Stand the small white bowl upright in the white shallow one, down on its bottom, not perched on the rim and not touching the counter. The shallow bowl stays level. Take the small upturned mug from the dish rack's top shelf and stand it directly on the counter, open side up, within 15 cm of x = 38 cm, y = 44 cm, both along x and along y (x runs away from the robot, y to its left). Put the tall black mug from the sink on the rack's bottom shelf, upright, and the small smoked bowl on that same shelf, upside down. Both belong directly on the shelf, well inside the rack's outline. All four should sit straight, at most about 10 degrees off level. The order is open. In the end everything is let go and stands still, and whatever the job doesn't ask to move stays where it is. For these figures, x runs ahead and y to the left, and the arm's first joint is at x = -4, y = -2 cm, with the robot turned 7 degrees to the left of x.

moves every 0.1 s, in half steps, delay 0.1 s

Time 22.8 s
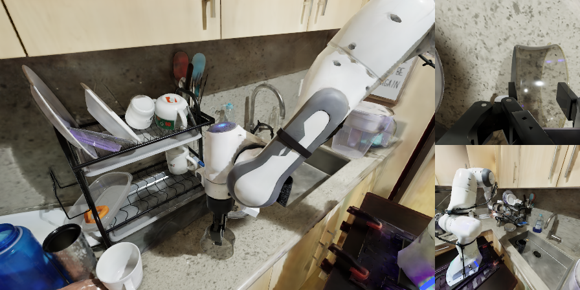C531 R500639352497600493481492402046e594502339

R469378549564470501490
R462382552574468502490
R458396558580466502490
R455410564582466504490
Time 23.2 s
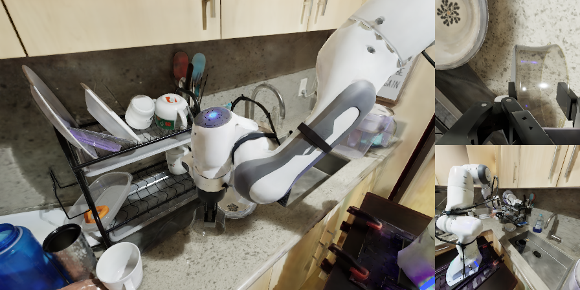C531 R493624359493596525501526403046e597499335

R444428571584468507490
R436442576584470509490
R421470580585472513490
R409494583585474517490
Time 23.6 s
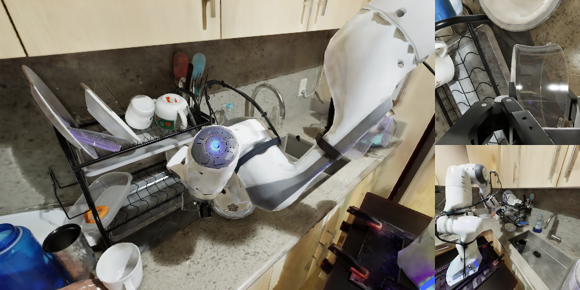C531 R485615367483581556516559421046e596500330

R410512573575478516490
R413518563565482517490
R436506540543490514490
R453492523527496511490
